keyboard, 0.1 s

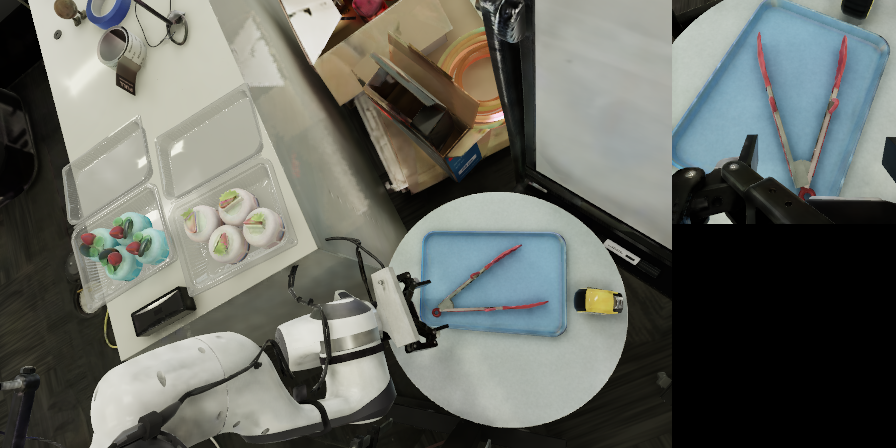R -173 959 25, 60 77 22, 35 0 -94, 88. Camera 717, -37 91 19, 93 38 0

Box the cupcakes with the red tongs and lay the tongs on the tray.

-
